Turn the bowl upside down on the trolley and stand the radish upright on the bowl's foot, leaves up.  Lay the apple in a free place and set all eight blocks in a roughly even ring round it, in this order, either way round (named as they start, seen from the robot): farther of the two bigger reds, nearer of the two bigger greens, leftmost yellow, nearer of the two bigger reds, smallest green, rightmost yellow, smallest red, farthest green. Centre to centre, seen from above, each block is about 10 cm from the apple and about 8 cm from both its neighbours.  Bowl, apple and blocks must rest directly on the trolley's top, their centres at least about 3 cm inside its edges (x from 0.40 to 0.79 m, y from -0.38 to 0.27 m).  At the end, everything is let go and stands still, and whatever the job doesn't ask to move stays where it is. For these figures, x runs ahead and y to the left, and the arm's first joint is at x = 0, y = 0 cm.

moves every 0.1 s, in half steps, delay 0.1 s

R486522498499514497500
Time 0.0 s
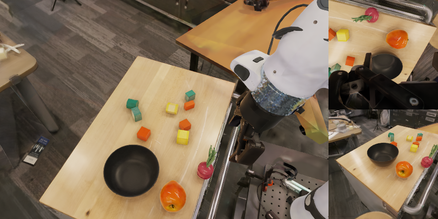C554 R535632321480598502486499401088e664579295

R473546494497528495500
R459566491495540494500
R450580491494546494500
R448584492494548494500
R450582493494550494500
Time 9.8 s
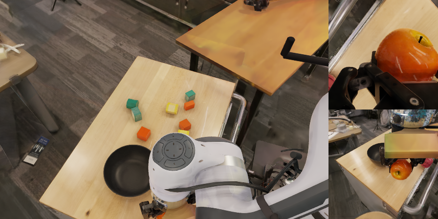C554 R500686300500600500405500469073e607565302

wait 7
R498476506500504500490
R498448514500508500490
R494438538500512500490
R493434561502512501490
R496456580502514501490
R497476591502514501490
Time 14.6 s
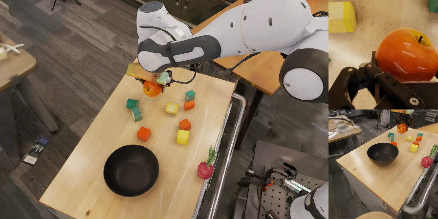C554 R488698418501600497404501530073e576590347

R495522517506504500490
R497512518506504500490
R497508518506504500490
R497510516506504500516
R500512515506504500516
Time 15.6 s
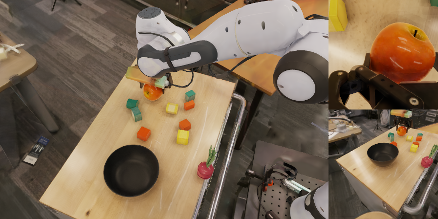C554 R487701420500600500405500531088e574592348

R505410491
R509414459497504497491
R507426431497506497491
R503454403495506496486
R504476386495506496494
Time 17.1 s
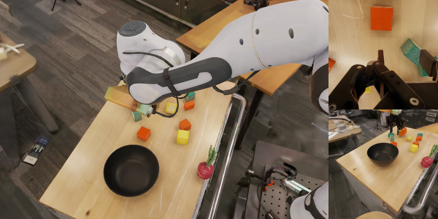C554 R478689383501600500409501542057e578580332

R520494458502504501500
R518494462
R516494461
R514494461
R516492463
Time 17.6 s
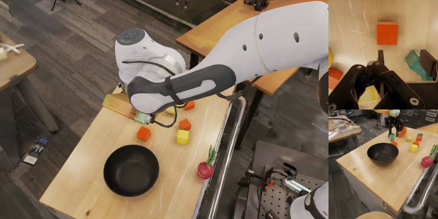C554 R478689377501600500410501544057e579579330

R515492467500502500500
R517492467
R516492469
R517492474
R517492478
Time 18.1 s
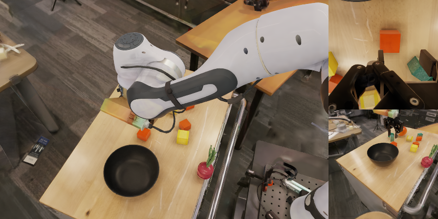C554 R477689373501600500411501545057e579578329

R518492483
R517492485
R517492486
R517492486
R514492488
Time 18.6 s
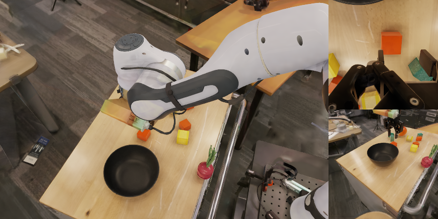C554 R478689372501600500411501545057e580578328

R511494491
R506496494
hold
hold
R496502501
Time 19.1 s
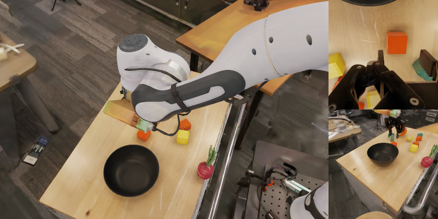C554 R480688371501600500411500545057e582577327

R496502501
R496502501
R496502501
R496502501
R496502501
R496502501
R496502501
R496526501
R495550503
R496568501
R499576502
R501568503
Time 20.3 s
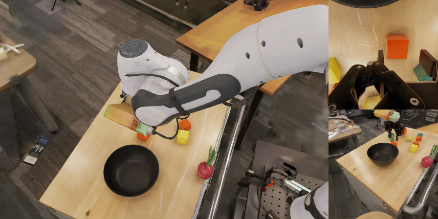C554 R479694371500600500411500545057e580578328

R503556503
R503542505
R505532506
R505520506502500501460
R505512506502500501460
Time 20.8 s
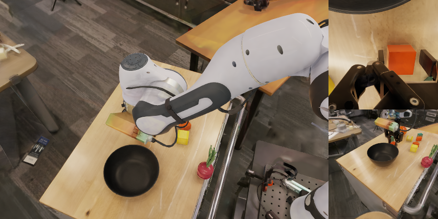C554 R479704371500600499411501545055e576581330

R506506506503500499460
R507502504503500499460
R507504504503500499464
R507504504503500499464
R507488504503500499464
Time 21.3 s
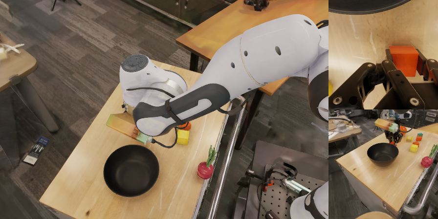C554 R478704371500600499411500545036e576581330

R507472504
R507450504
R506428502
R509412499
R509406497
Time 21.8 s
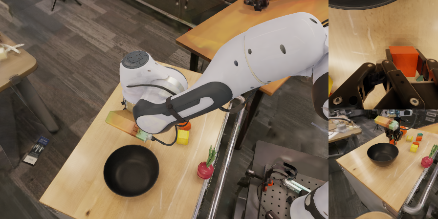C554 R478699372499600501411498546036e577580329

R510426495
R510452495
R508476494
R508488494495500494490
R508492494495500494490
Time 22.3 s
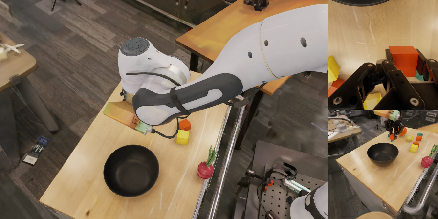C554 R479691372499600502411498546036e581577327

R504490495
R499490497
R497492497
R497496497
hold
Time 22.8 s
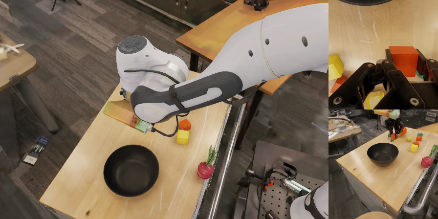C554 R479689372501600501411501546036e581577327

hold
hold
hold
hold
R491500529500484500490
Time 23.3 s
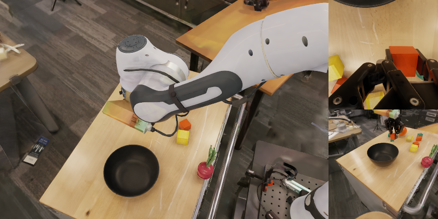C554 R479689371501600500411501546036e580577328

R482498557500468500490
R472498581500458500490
R466500596499454502490
R460504601500454500490
R458506600498454499490
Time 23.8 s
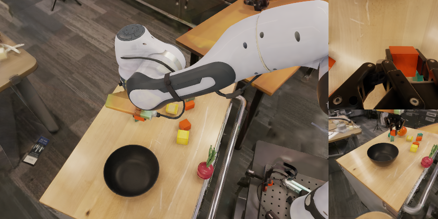C554 R477687383500600501403500523036e578581331

R456506599498452499490
R454506601500452500490
R454506601500452500490
R456506601500452500490
R455508603500450500490
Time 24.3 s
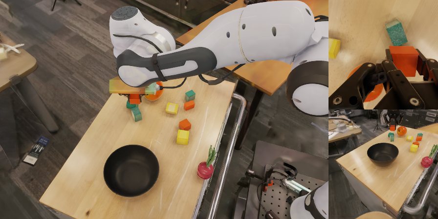C554 R471686400500600500400500492036e571590340

R456508608500450500490
R456518608500452500490
R457526610503452499490
R463552599503452499490
R469576587504452499490
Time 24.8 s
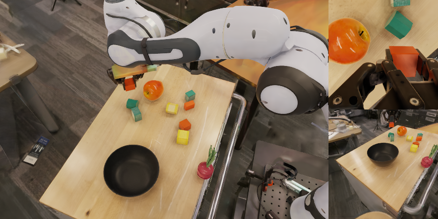C554 R465686413500600498407500463036e565601348

R478588564504464501490
R486592546504476501490
R491576535504488501490
R492560531506494502490
R493536529505498504490
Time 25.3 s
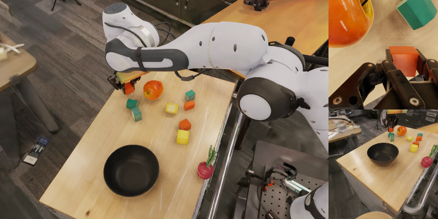C554 R463700419502600497416500446036e560615353

R493520529507500504490
R495510528507502504490
R496508526507502504490
R498510527506502502514
R499512525506502502514
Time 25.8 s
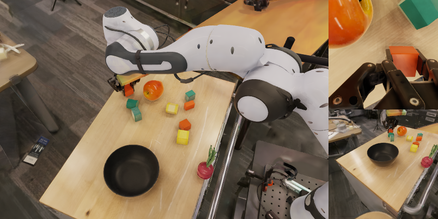C554 R462702420501600498417500445036e560617354

R497512522506502502514
R498512514503502503508
R498484508
R500456500
R505432485501506498500
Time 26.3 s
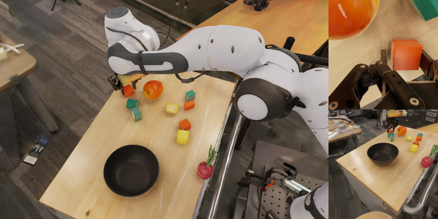C554 R462703423499600500417500445051e560618355

R512418468499510497500
R528426438497512495500
R542438413498514493500
R555460392497516491500
R559472384498516493500
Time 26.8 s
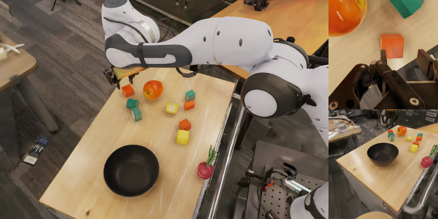C554 R460692419497600501414498449051e562611353

R563482388498516493500
R565486399497516495500
R563488413497514497500
R554488435499512497500
R549488444498510499500
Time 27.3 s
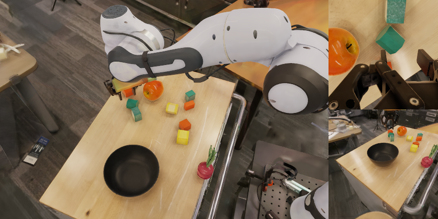C554 R465690403500600501410500456051e568596345

R543490451496510499500
R538490453496510499500
R535490456496510499500
R530490457497508501500
R528490458497508501500
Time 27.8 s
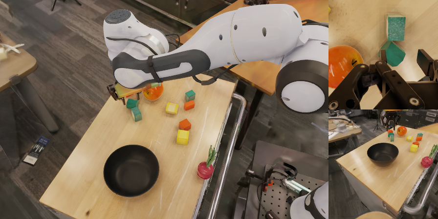C554 R468689398501600502409501459051e570591342

R530490459496508501500
R529488461496508501500
R527488467496508501500
R524490472496506501500
R522490476496506501500
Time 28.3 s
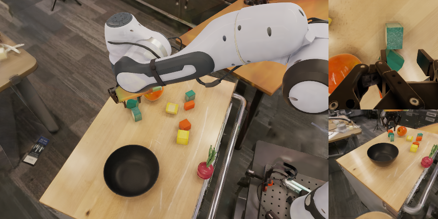C554 R469689395501600502408501460051e572589340

R519492479496506501500
R519492481496506501500
R519492481496504501500
R517492485
R516494490
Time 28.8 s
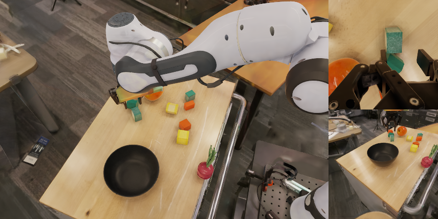C554 R471688393500600500408500462051e573588339

R510498495
R504502499
hold
R497504503
R495502503
